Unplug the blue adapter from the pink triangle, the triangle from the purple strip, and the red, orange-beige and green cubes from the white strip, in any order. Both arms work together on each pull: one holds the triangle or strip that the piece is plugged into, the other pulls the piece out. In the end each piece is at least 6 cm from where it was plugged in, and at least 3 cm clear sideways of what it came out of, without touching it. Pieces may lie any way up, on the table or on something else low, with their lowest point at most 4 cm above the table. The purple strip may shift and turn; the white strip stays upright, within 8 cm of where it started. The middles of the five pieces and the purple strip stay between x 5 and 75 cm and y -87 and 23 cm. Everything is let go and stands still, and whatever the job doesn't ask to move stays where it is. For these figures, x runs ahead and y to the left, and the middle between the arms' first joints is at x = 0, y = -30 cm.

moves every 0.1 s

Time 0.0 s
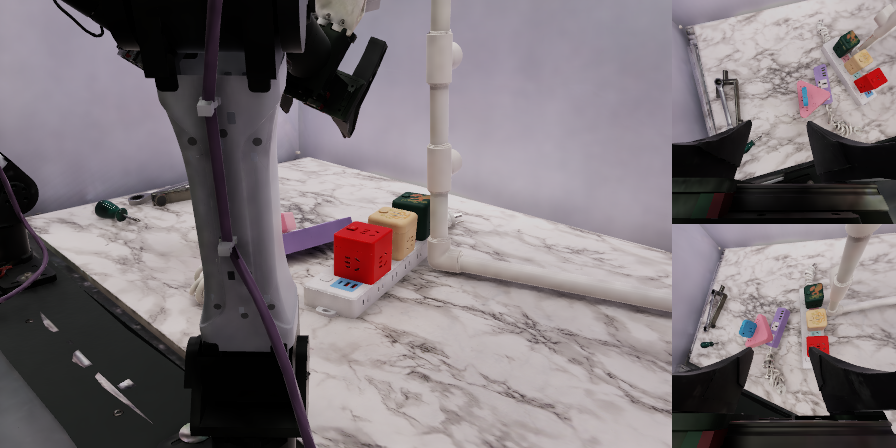C520 R495533439532553579582526450087 L440529490573557538547498412088

R495508508497498501460 L502503500500508500500
R489515515495496503460 L504505499500516499500
R483523524493495504460 L508511499500521499500
R478524531494494504460 L512515497500524498500
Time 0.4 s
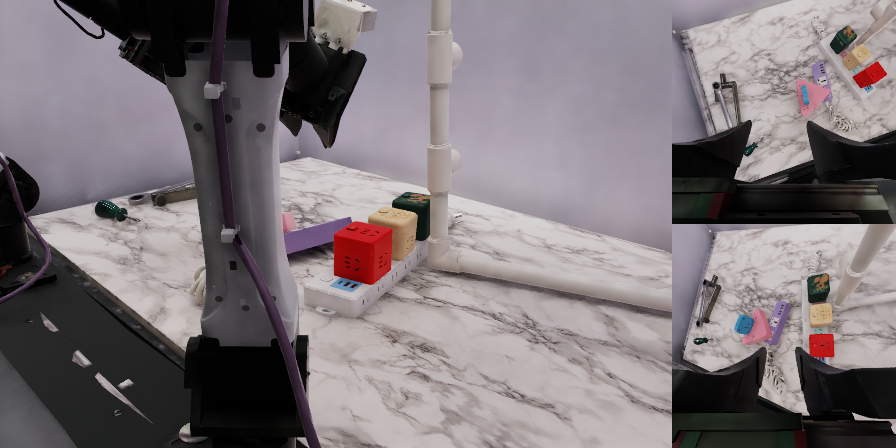C520 R492540443529559575583523450036 L440530491576558531539498408088

R479517531497495504460 L514516494500524498500
R479514532498496504472 L516516494501525497500
R479511535500496504493 L517514496501525496500
R480509536501496504500 L517514496502524495500
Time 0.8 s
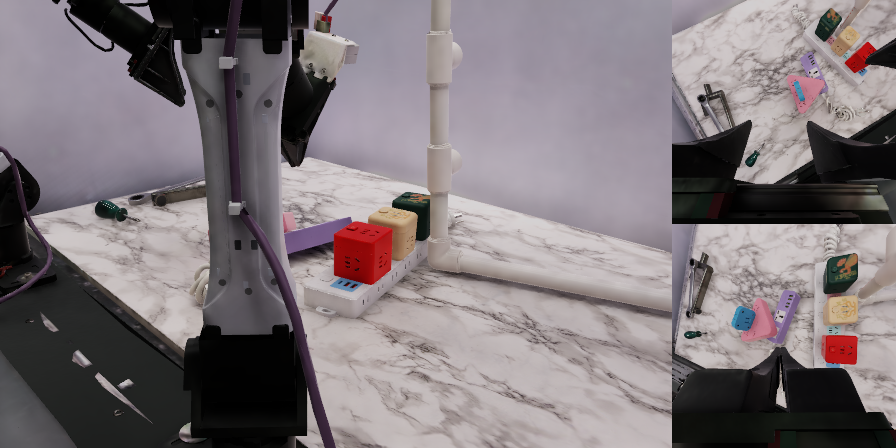C520 R486550450523567571585522452000 L443536490580559515521496402088

R478512537501496504500 L516515496501524495500
R478513537500496504500 L516516496501524494500
R479511538501497504500 L515514496501523494500
R478513538500496505500 L515515496501523494500
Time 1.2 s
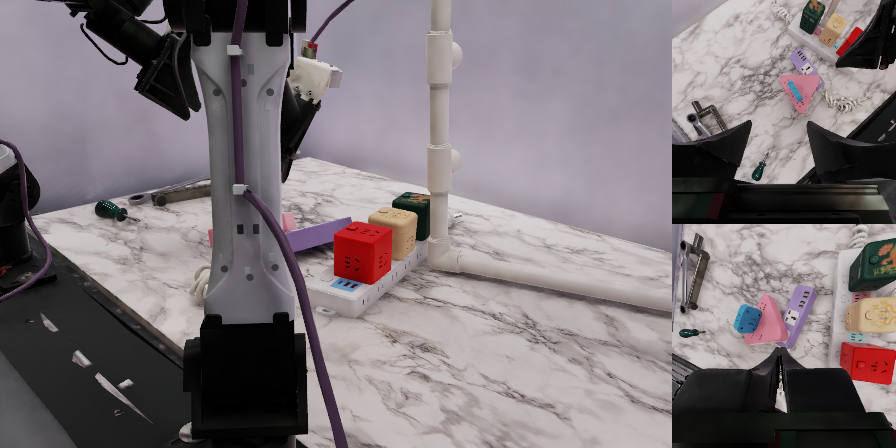C520 R480558459518571568586522454000 L447541490582558499502496400088

R478515537500496505500 L515516495501524494500
R479514536500496505500 L514515495501523494500
R479517535499496504500 L515516496501524494500
R478519534499496505500 L516515496501526493500
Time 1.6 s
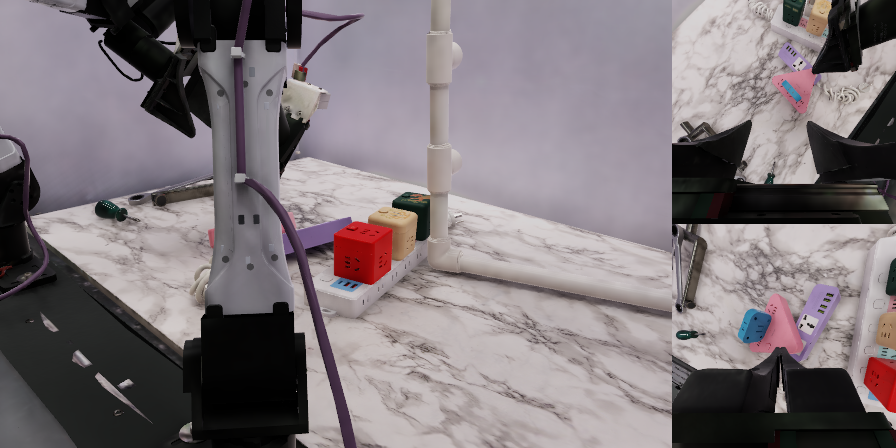C520 R475567468513575565587523456000 L450549490580558484483495402088

R483512526499496504500 L513509495500522493500
R488514517499497504500 L514508495500523493500
R493514510498497503500 L513508494500525492500
R495508508500498502500 L516512494499528492500
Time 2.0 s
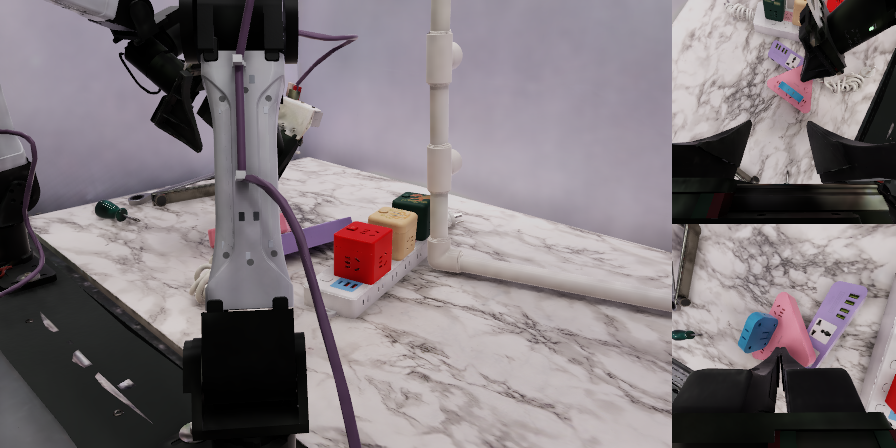C520 R472574472509578562587524458000 L454555491576557469464497407088

R497503509 L516517491497530493500
R498496508 L515519488496531493500
R499492509503499501500 L514517485496531493500
R499492509503499501500 L513515483496529493500
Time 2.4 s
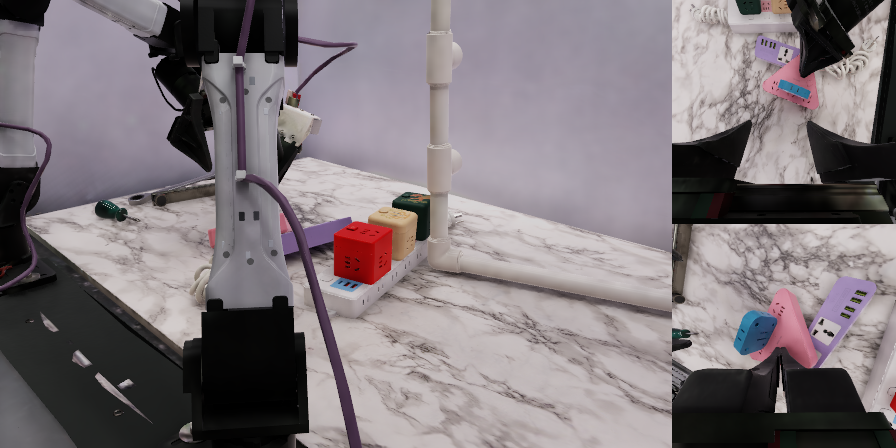C520 R471575472508579561588524458000 L459564493565557450440498420088

R499492509503499501500 L511512480495526493500
R499493508503500500500 L508508480494522494500
R499497504 L504501482494515494500
R500500502 L503499482493511495500
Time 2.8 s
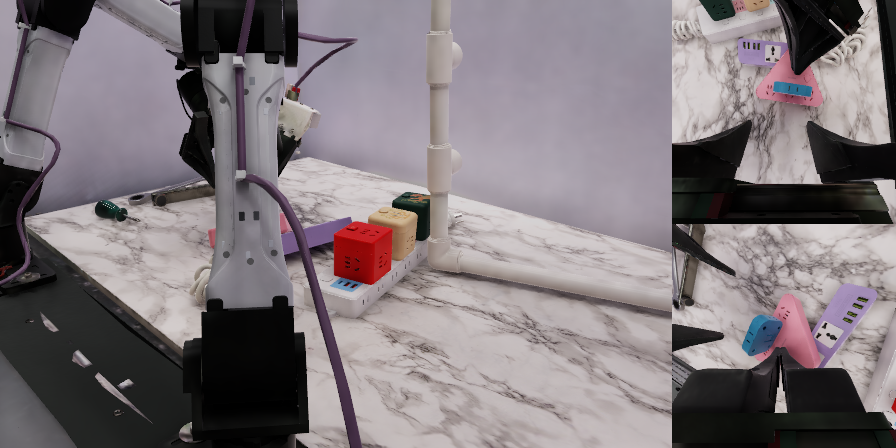C520 R471573474507577563587526459000 L461570492555556438425500434088

L501497482493508496500
L503498483493507497500
L504500484493506497500
L504500484492506498500
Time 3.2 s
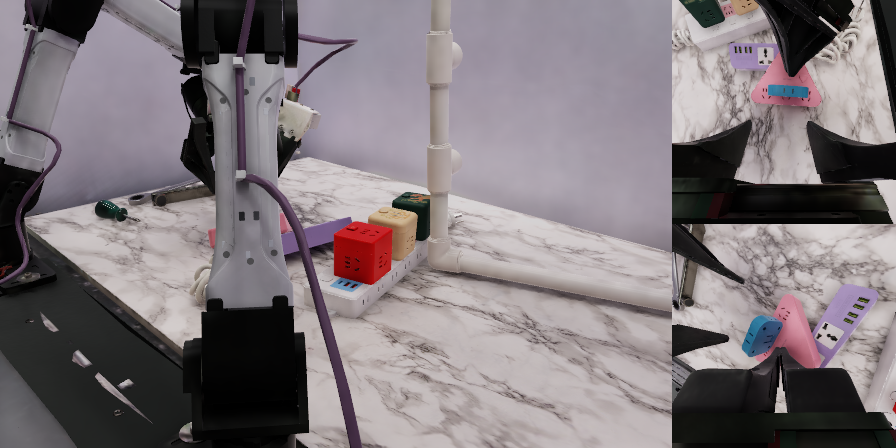C520 R471574474507577563587526459000 L461572490551555434420502440088

L503500485493505498500
L503498486493504498500
L501496487493502499500
L500494488492501499500
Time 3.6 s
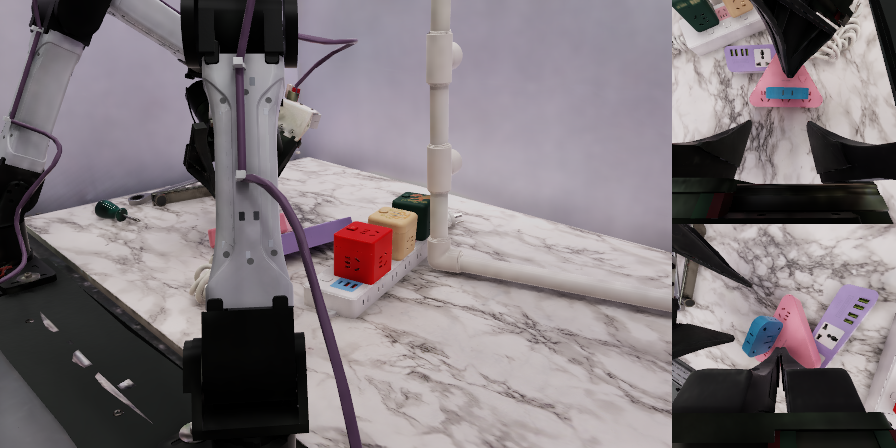C520 R471573474507577563587526459000 L462573489549555432418503443088

L500494489492501500500
L500494489492500500500
L500494490492500500500
L500493490493500500500
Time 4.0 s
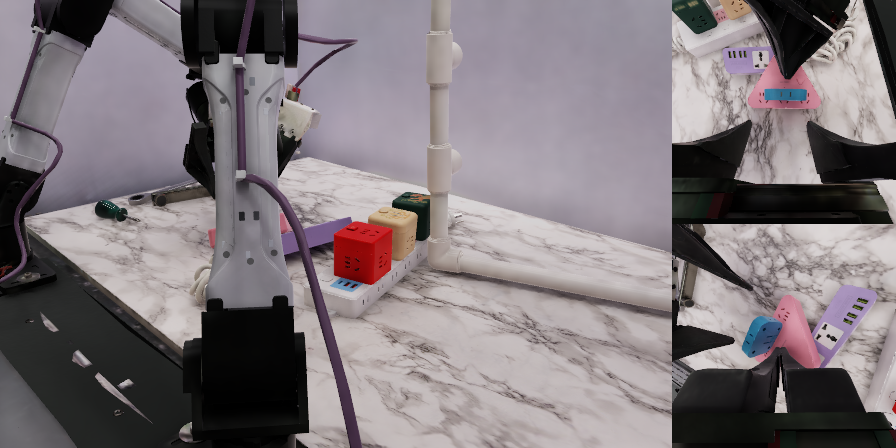C520 R471573474507577563587526459000 L462573488549553430418501443088

L500494492494500499500
L501496495496500499500
L501498498
hold
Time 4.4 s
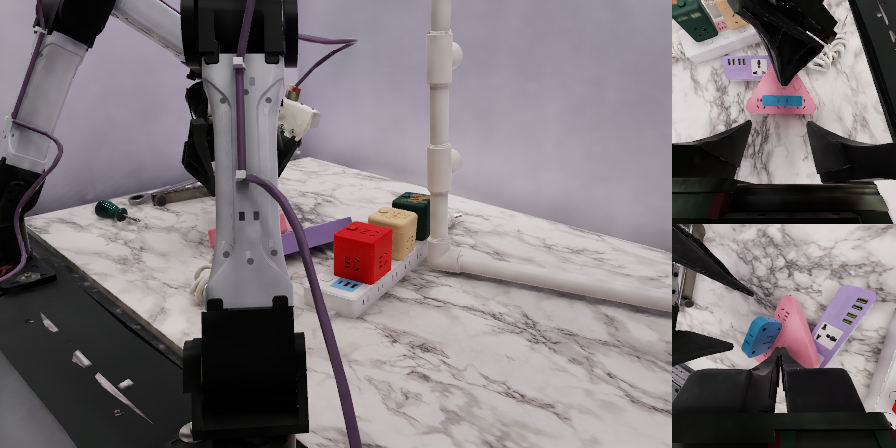C520 R471573474507577563587526459000 L462571486549549428418499443088

hold
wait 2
R500505500 L503503494
R501509500 L505505487
R501513499499499500500 L508507483
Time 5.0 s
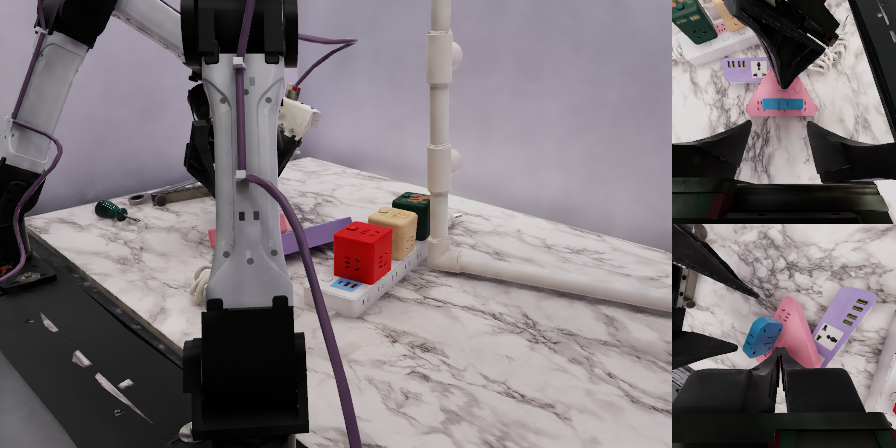C520 R471573475507576564587526459000 L463573484548549427417499444088

R501518496 L507507481
R500523493496499500500 L508503487502497499500
R500524492495499500500 L509500491503497498500
R500524490493499500500 L508497494503497497500
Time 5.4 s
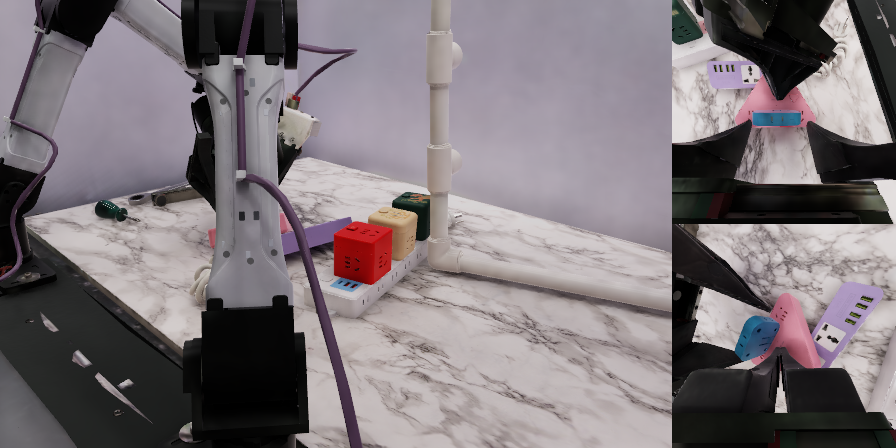C520 R471577474507577563588526459000 L465576479546549426417496445088

R500524487492499500500 L508497495503497497500
R501529482490499499500 L506498496502497498500
R501533479487499499500 L504497497502498498500
R502538475485499499500 L504495498502498497500
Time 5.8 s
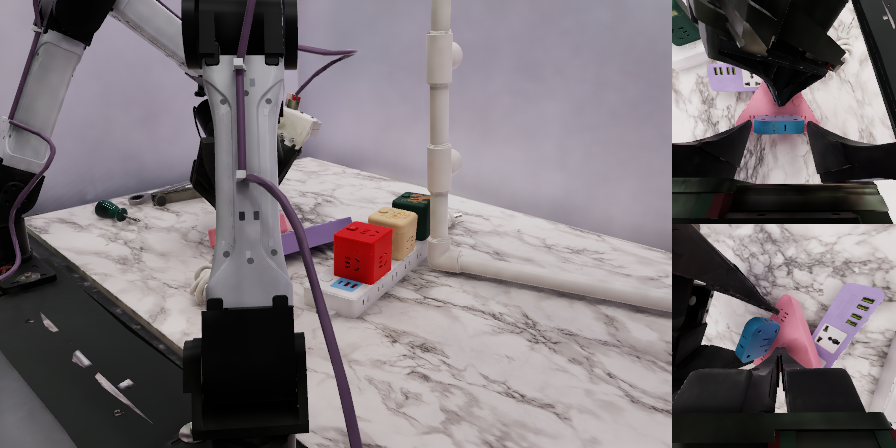C520 R471577475507577564588526459000 L467578477547550427417497444088

R502543471483498499500 L502494498502498497500
R502543471483498499500 L501494498502498498460
R502542471483498499500 L500493499502499498460
R502542470483499499500 L501492500502499497460
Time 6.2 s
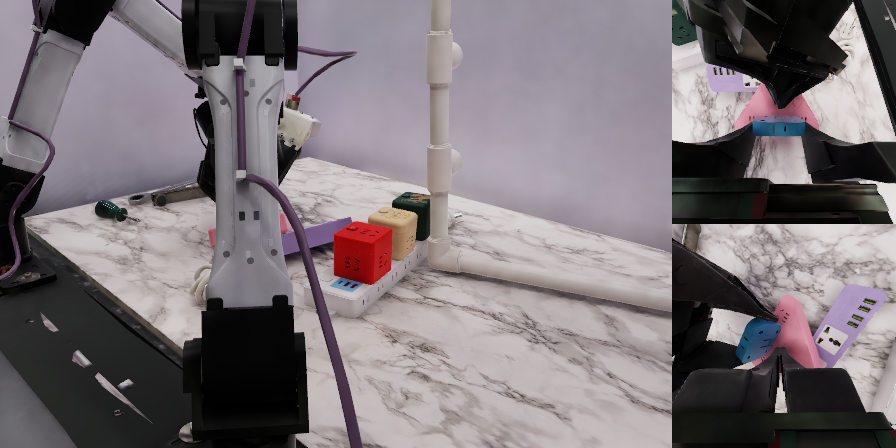C520 R471577475507576564588526459000 L467578477548550427417496444066

R502542469483499499500 L501492500502499497460
R502542469483499499500 L500492500502499497460
R502542469483499499500 L501493500502499497460
R502542469482499499500 L500486501501499497490
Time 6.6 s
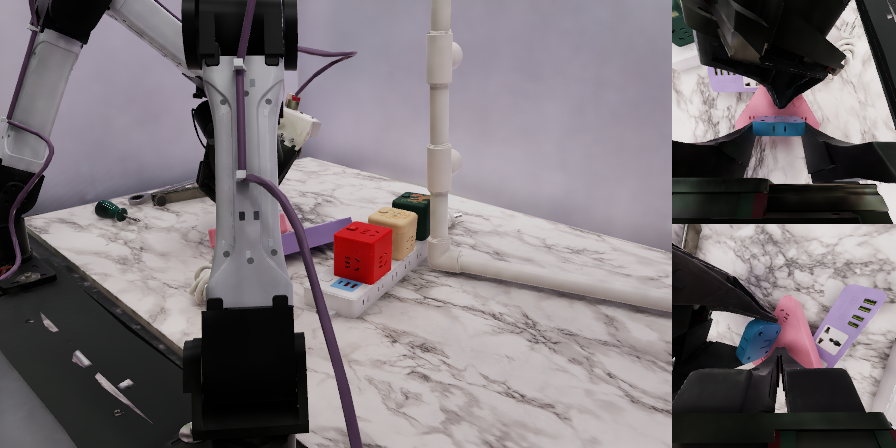C520 R471577475507576565588526459000 L467578477548550428418498443066

R502542469482499498500 L500480502500499497490
R502542469482499498500 L501475503499499496490
R503542468482499498500 L501470503498499496490
R503543468482499498500 L501471502497499496490
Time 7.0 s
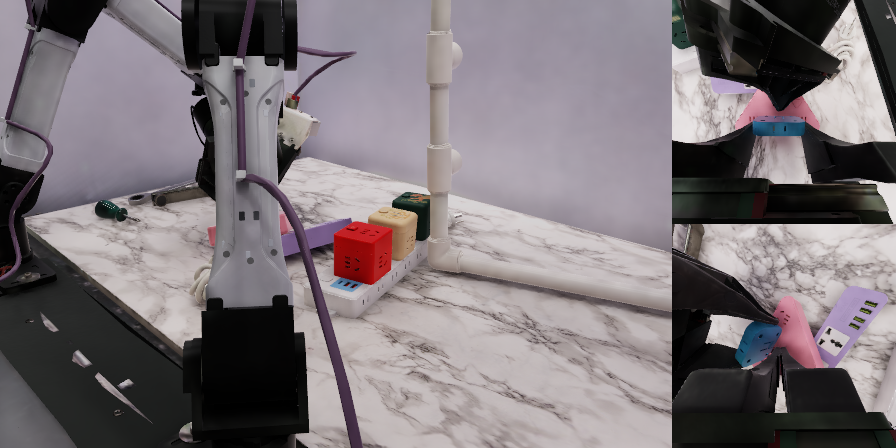C520 R470577476507575565588527460000 L467577477548550428417499444066

R503543467481499498500 L502467503497499495490
R504544466481499498500 L502466503497498494490
R504544466480499498500 L502465503497498494490
R504545465480499498500 L502466503497498494490
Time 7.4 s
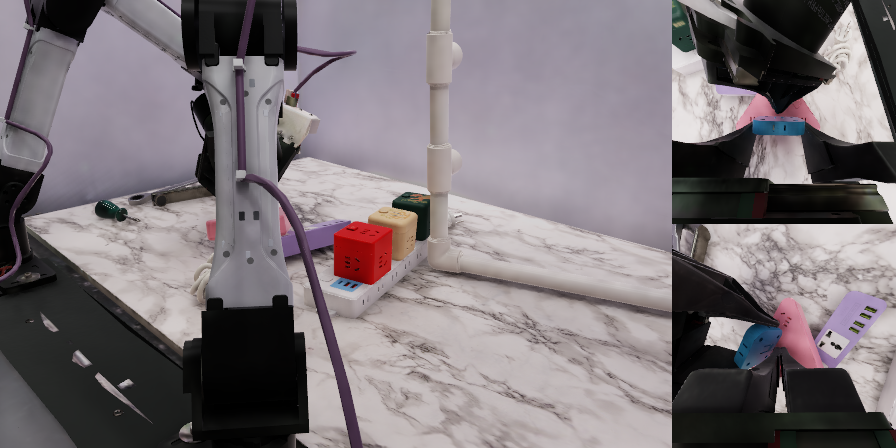C520 R470576477507574567588528460000 L467575477548550428417499444066

R504545464480499498500 L502465503496498493490
R504546464479499498500 L502465503496498493490
R505541466481499498500 L501475503497498495490
R505541466481499498500 L499488503497499498490
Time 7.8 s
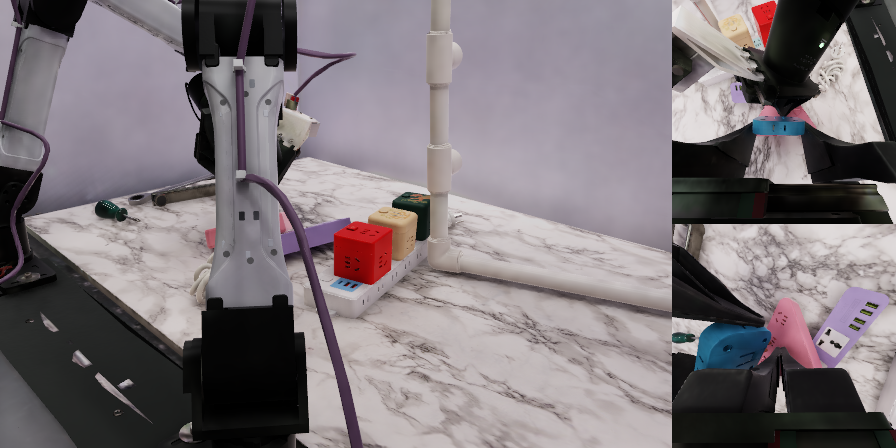C520 R470577476507575565588527460000 L467565477552546428418503443066

R505541466481499498500 L499495504
R505541466481499498500 L500497505
R505541466481499498500 L501497506
R504541466481499498500 L501498506
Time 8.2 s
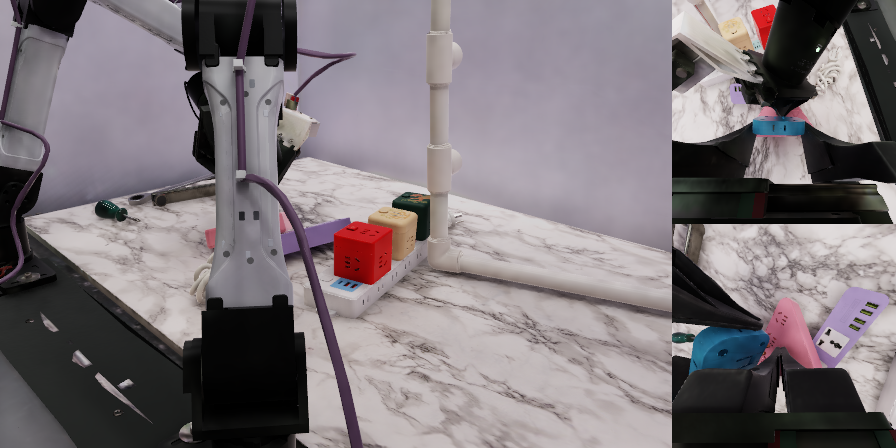C520 R470577476507575565588527460000 L467564476552545428418502442066

R504541466481499498500 L501499506
R505541466481499498500 L501500505
R505541466481499498500 L500503502
R505541466482499498500 L500504500
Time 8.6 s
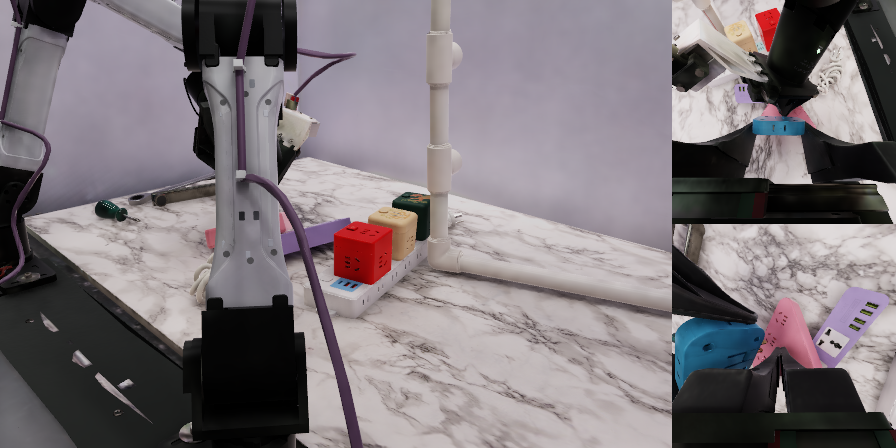C520 R470577476507575565588527460000 L467563478553544428419504442066

R504541466481499498500 L500505500
R504541466481499498500 L500505500
R505541466481499498500 L500505500
R505541466481499498500 L500503500
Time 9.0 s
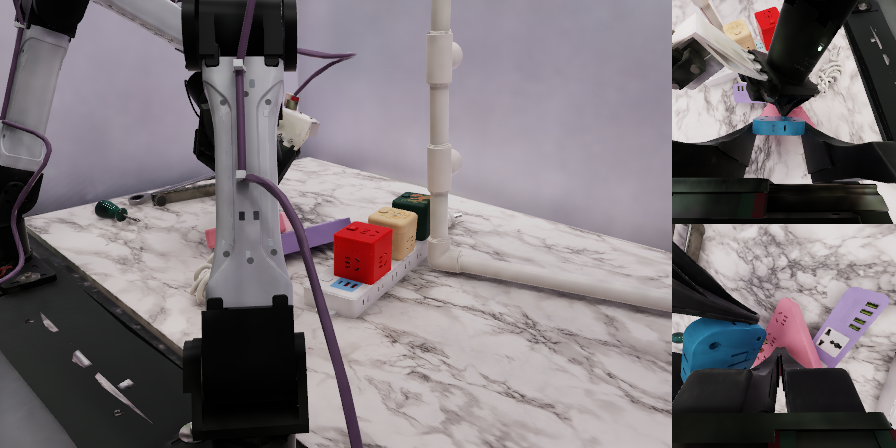C520 R470577476507575565588527460000 L467564478553544428419503442066

R505541466481499498500
R505541466481499498500
R505541466481499498500
R504531473486499499500 L493496509503496506490
R503521480490500499500 L486492517505493511490
R503512487494500499500 L479494521509490516490
R502503494498500500500 L473498522512488521490
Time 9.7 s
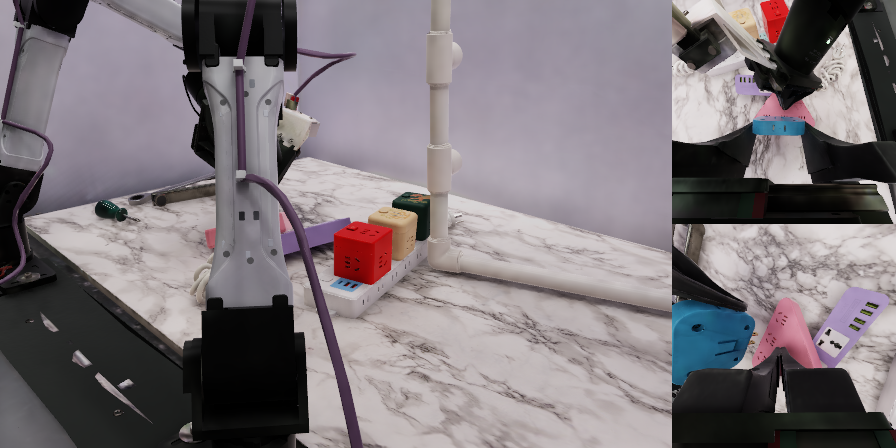C520 R470577476506575565588527460000 L465563482554549431422498437066

R502488493 L470503517514487523490
R502474493 L469505516515487524490
R502474493 L475507513513490519490
R502468494497499500500 L475511514513489519490
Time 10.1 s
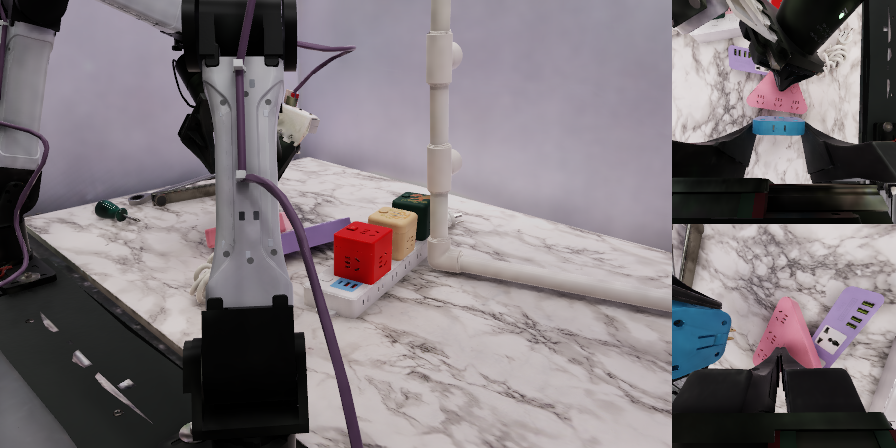C520 R470575476507577564588526459000 L459563485550564441429491430066

R502465495 L474514515514488521490
R512468494495496500500 L470515517515486523490
R521472494492493500500 L470513519517486523490
R532483493489491501500 L470512519518485523490
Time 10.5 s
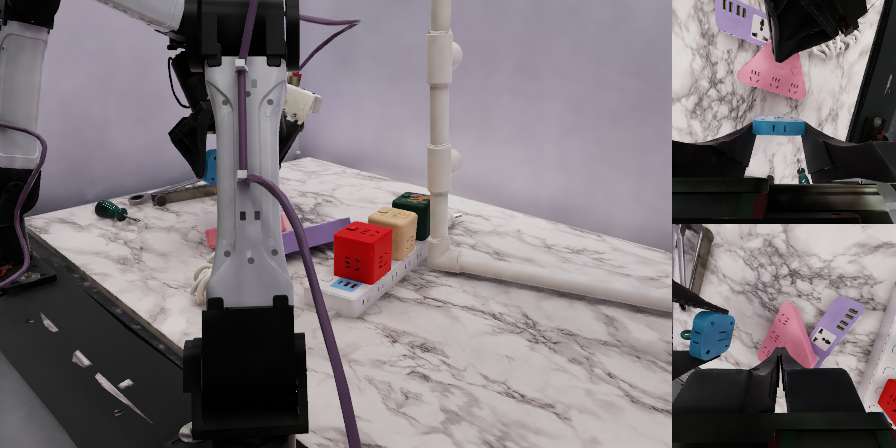C520 R473566477506578562589524461000 L453567488542577452440484422066

R537496491486490501500 L469513518518485524490
R536514488483488501500 L469513519519485524490
R532525484480487501500 L470513519519485524490
R526526483480486502500 L470513519519486524490
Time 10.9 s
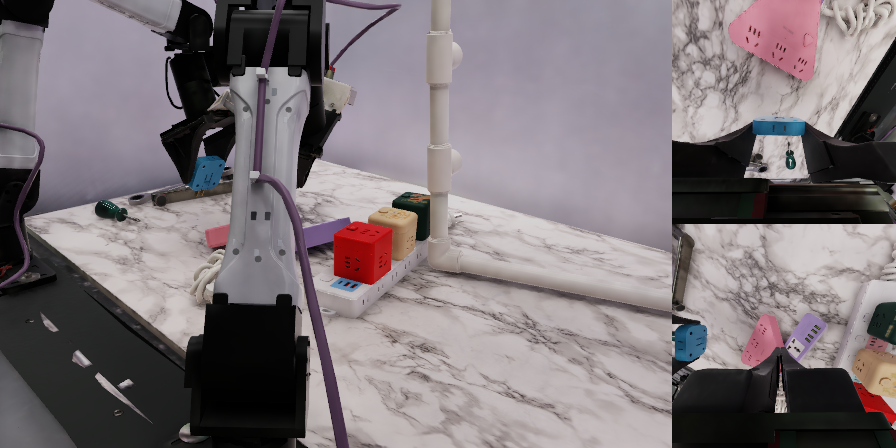C520 R488567478504584554591519464000 L446572492529589466454481413066

R523520484482486503500 L470512519519486524490
R517517486485488503500 L470513520519486524490
R512518486487489503500 L470514519519485524490
R503520485489491503500 L470517519519485524490
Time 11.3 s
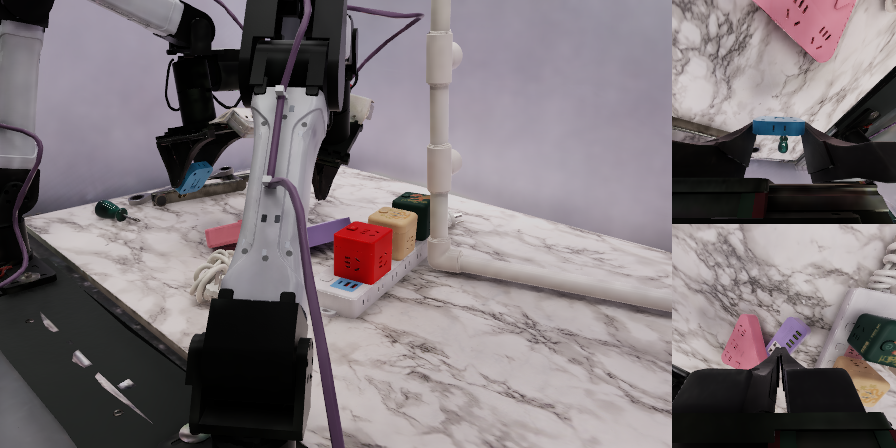C520 R495571477501589545594515470000 L440575495514597479469484406066

R497521486490492504500 L470520519519485525490
R495514489493494504500 L474525517518487524490
R495508491495496504500 L478527515516488522490
R496503493497497504500 L482525513515490519490
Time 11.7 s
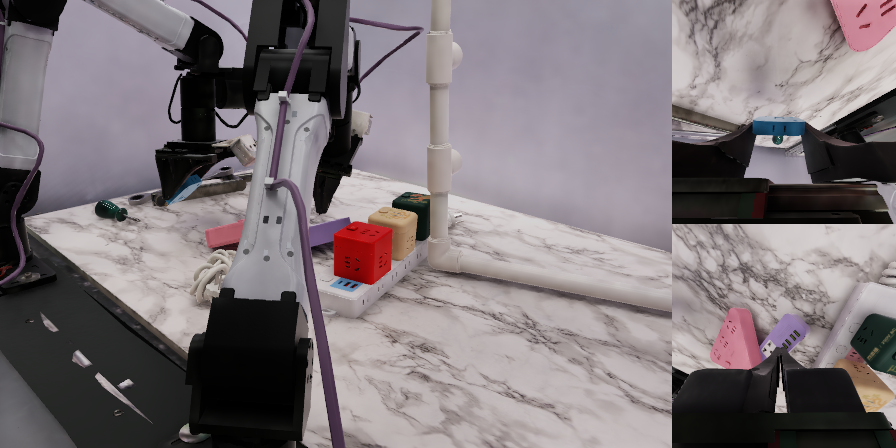C520 R495576476499592540595513473000 L434582498497599489482489402066

R497500494497498504500 L487518512513493514490
R497500494497498504500 L490514511512495510490
R497500494497499504500 L492512509511497508490
R498501495498499503500 L492512507510498508490
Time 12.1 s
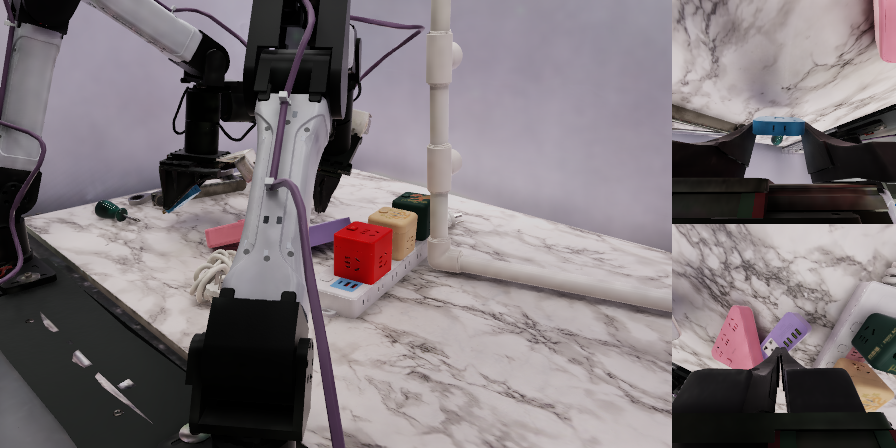C520 R494575475496592539595515474000 L433586499491599494488493401066

R499502496 L493513506509498508490
R499502498 L493513506509498508490
R499502498 L493513506509498507490
R499502499 L493511506508499507490
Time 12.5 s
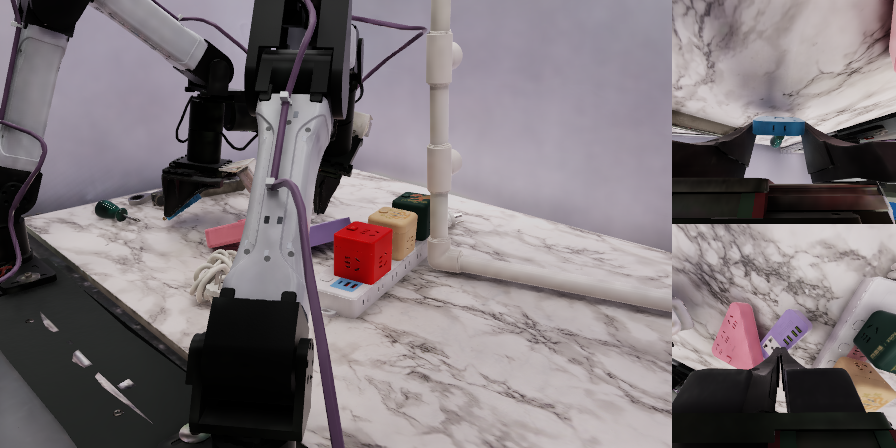C520 R494575474495592538595516474000 L433589499488599495490494401066

L493508506508499506490
L493505506507500505490
L493503506507500505490
L493502506507501505490
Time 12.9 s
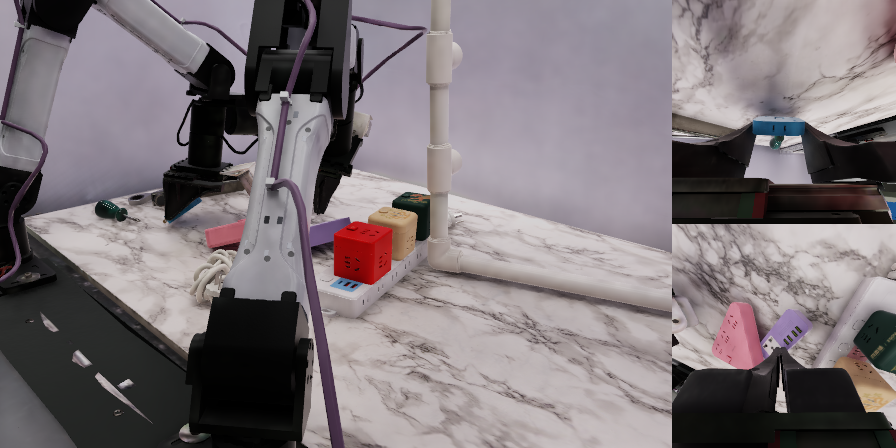C520 R494575474495592538595516474000 L433590499487599496491495401066

L493502506507501505490
L494502505506501504490
L495501504505500503490
L497500504503500502490
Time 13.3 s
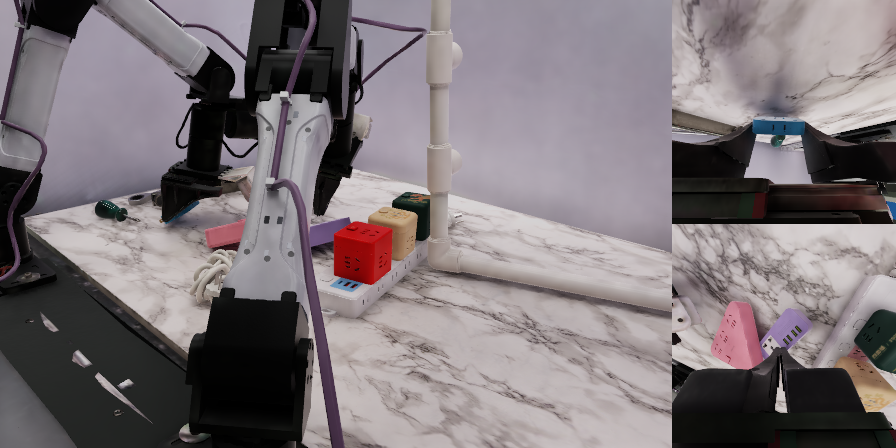C520 R494576474495593538595516474000 L431591500483599501490499400066

L499500503
R500498502
R500498502
R500498502
R500498502
R500498501
R500498501
R500498501
hold
R500498501
hold
R500498501
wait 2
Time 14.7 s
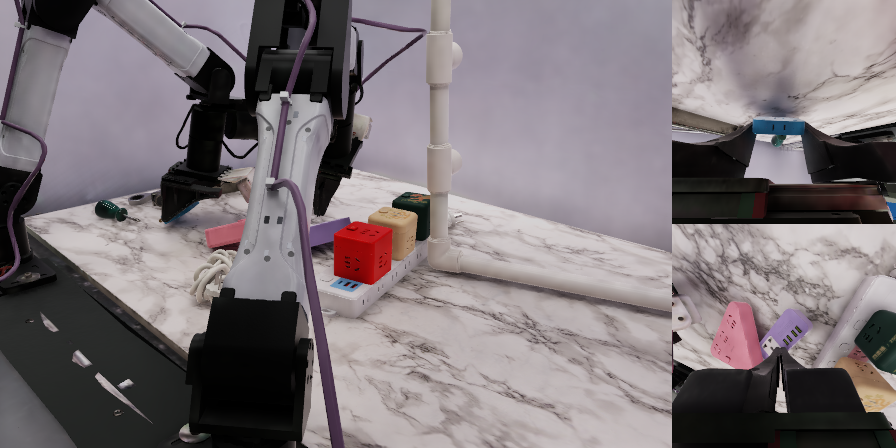C520 R494576474495592538595516474000 L431591501483598502490500400066

hold
hold
hold
L501499500501500499522
L501499500501500499522
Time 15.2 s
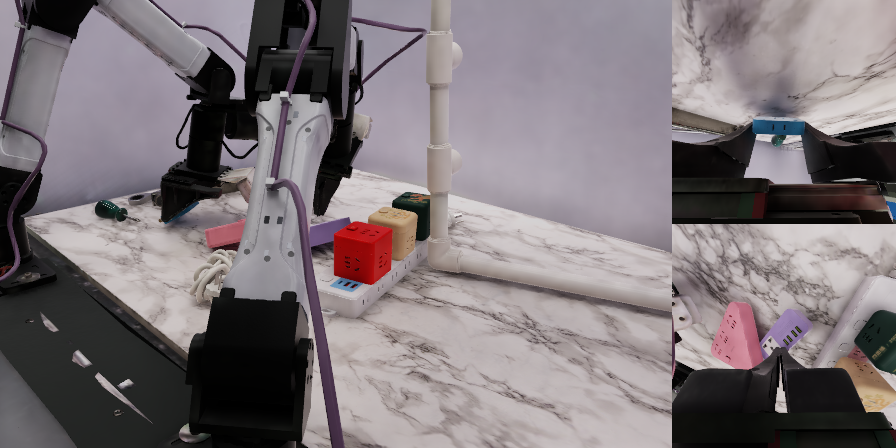C520 R494576474495592538595516474000 L431591501482598502490500400076

L501499500501500499521
hold
hold
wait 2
R499504500 L504485499495497497500
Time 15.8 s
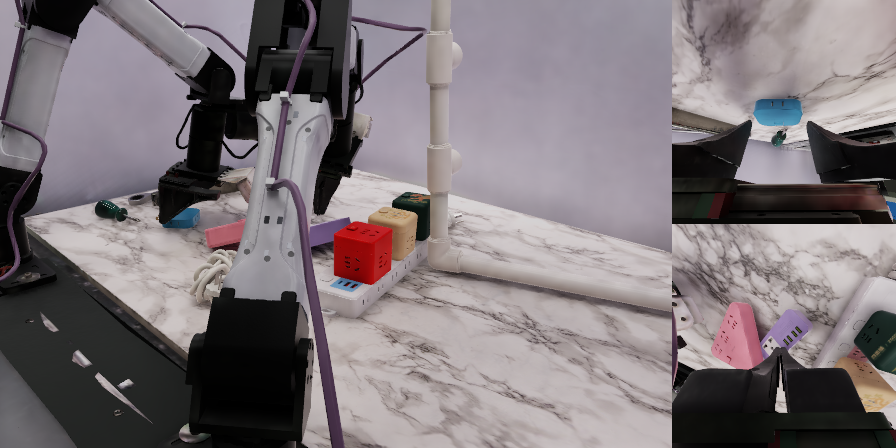C520 R494576474495592538595516474000 L431591501482598502490500400087

R499509499 L508471498490494495500
R499513498 L514467495484491493500
R500517495 L517470491479488492500
R501517491497500500500 L513482484473487493500
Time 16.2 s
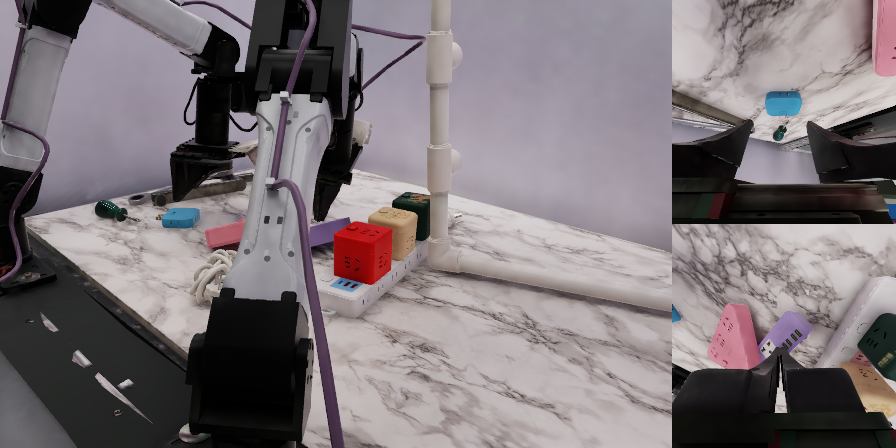C520 R494579474495592538595516474000 L438581503492599493496492400087

R502513491 L511492478469486494500
R503510491 L513497476468486494500
R504513488498501500500 L515495475468486493500
R504512486496501500500 L520493477469485492466
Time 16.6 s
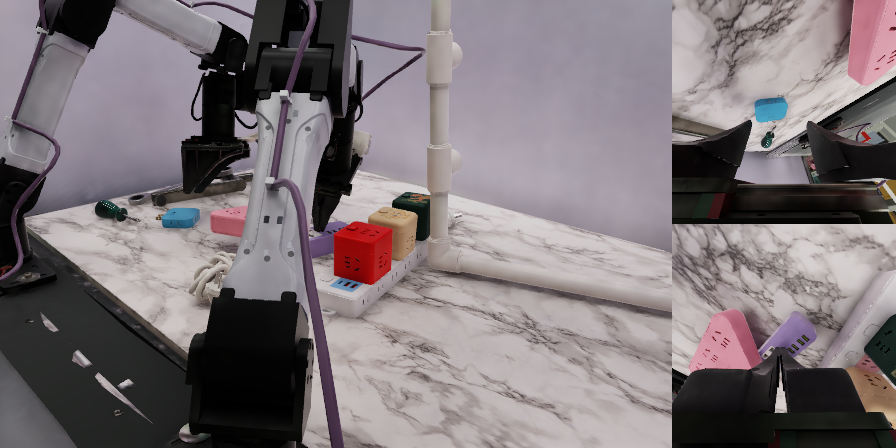C520 R494583473494592538595516474000 L442580499501595468507468405082

R505511486496501500500 L521492477469485491466
R505514484494501500500 L522492478469485491476
R505518481493501500500 L522491478469484490500
R504521479491501500500 L523490479468484490500
